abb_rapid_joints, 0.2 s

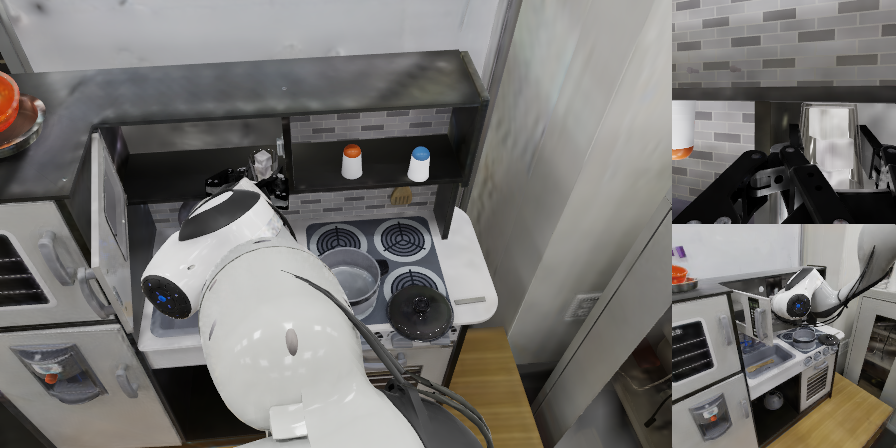R joints -4 30 9 -94 -121 146 127, 841 -11 235, 88 -40 -26, 42 91 0, 44. Camera 142 0 858, 66 -13 -74, -18 -98 0
MoveAbsJ [-4.5,30.1,9.1,-94.2,-121.1,146.2,127.2], vmax, fine, tool0;
g_MoveTo 43.5;

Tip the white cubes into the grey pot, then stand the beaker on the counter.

MoveAbsJ [-4.3,29.9,9.2,-94.4,-121.0,146.0,127.3], vmax, fine, tool0;
g_MoveTo 3.2;
